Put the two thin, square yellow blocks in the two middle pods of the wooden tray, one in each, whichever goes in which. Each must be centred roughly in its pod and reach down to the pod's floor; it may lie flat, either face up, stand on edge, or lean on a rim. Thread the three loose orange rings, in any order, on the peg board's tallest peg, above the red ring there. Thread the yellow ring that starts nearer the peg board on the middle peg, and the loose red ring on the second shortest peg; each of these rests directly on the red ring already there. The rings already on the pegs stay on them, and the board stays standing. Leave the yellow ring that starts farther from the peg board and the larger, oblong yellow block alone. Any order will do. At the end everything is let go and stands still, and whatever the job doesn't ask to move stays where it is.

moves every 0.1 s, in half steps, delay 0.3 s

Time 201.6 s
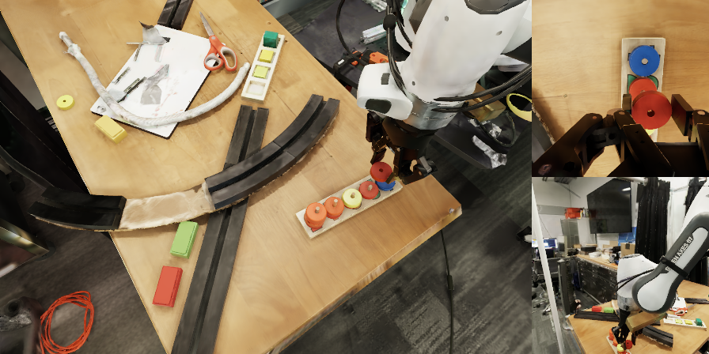C562 R554639325502600498549498413037e589499409

R496524498
R494522500
R494522500
R494522500
R494516500
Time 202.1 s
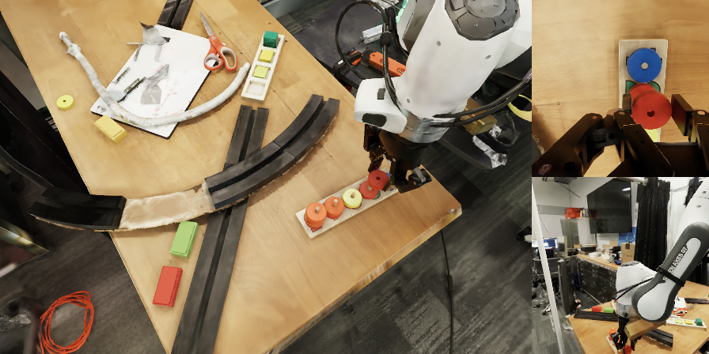C562 R554645324502600499548498412037e586501405

R494512500
R494506500
R494502500
R494502502
R494502502
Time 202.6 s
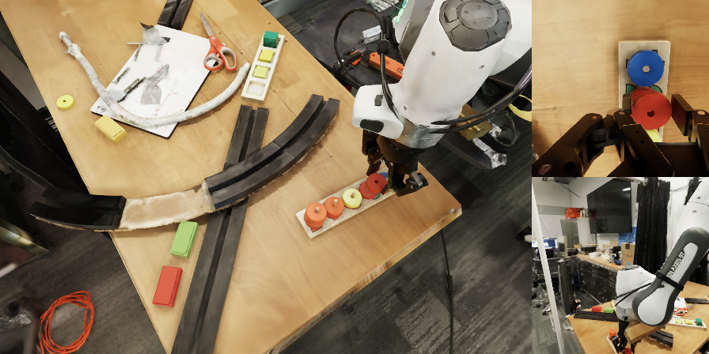C562 R554647324502600499548498412037e585502403

R496502502
hold
hold
hold
hold
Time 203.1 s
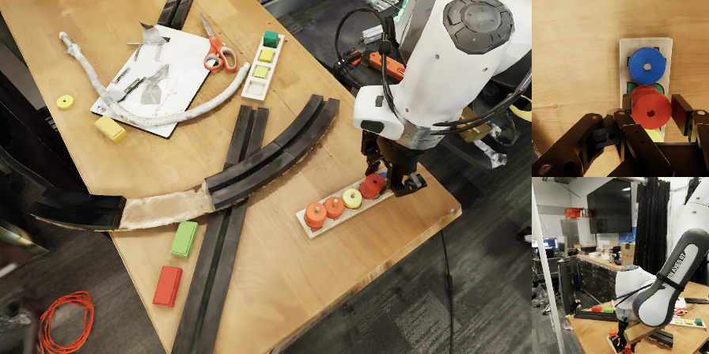C562 R554648324500600499547499412037e585502403

hold
R498502502
R494506502
R494508502
R496510500
R498512500
R500510500
R500510498
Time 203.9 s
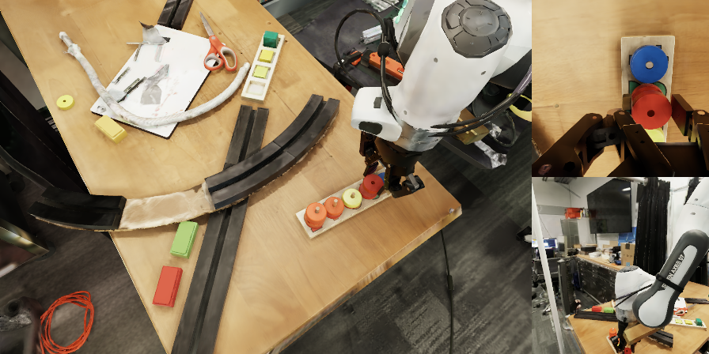C562 R553649324500600500547500412037e584502402

R500508498
R500506498
R500506498
R500506498
R500506498
R500506498
R500506498
R500506498
R500506498
hold
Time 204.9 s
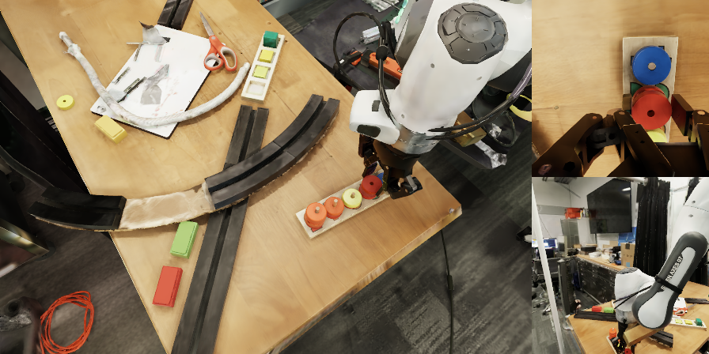C562 R553650324500600501547501412037e584503401

R498496498
R498492498
R498490500
R500492502
R500492502
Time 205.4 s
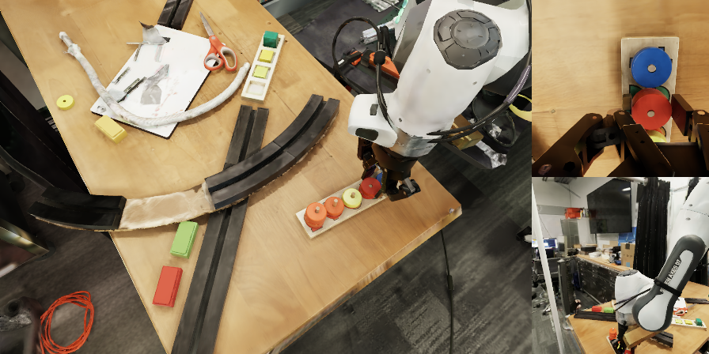C562 R553652324500600500547500412037e583504400

R500494504
R500498500
R498504498
R498504498500500500514
R498504498500500500512
R498504498500500500512
R500504498500500500506
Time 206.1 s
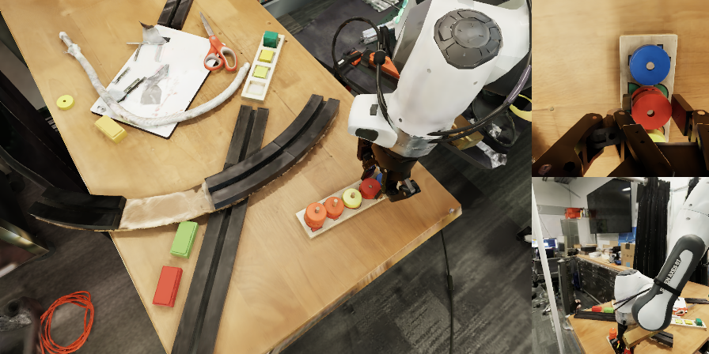C562 R553651324500600500547500412037e583504400

R500506498
R500506498
R500506498
R500506498
R500506498
R500506498
R500504498
R500494498
R500482498
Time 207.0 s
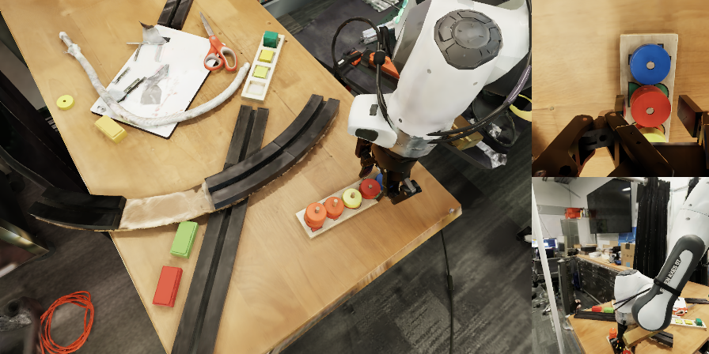C562 R552652323500600500547500412049e583504400

R500460498
R502438502
R504412506
R508390512
R512386516502500496534
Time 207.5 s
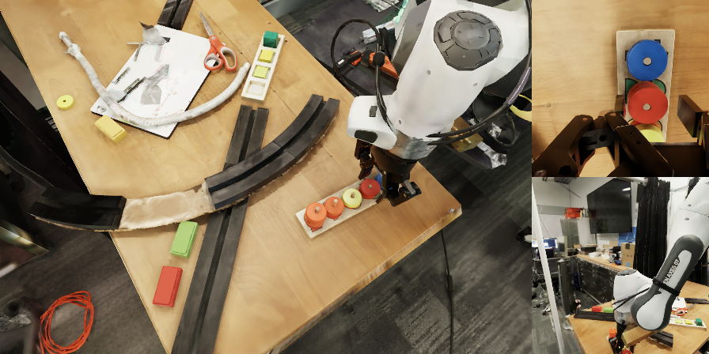C562 R552651322500600499547500412049e583504400

R516390518502498496534
R516414520502496496531
R516436520502496496522
R518460520504496494513
R518476520504496494500
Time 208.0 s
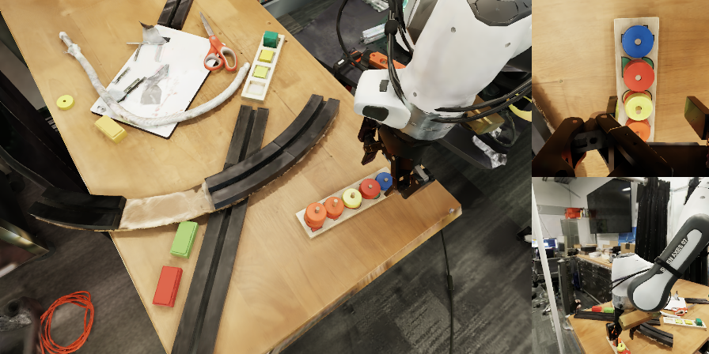C562 R550636321498600499546500411065e588499408

R518486518504496494500
R516488516502496494500
R516488516502496494500
R516488516502498494500
R514488514502498494500
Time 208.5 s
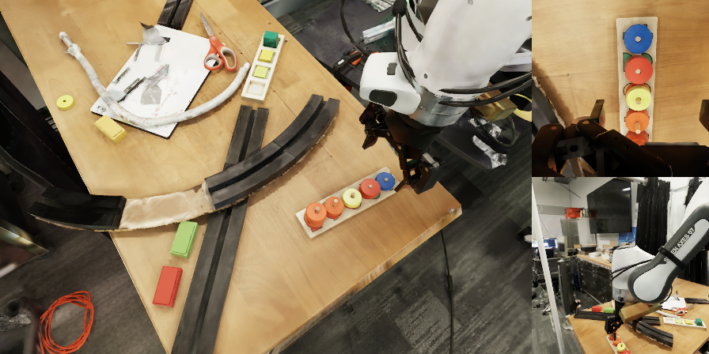C562 R550631321497600499546500411083e591498411

R508488512
R504492510
R500498508
R498502506
R500504502
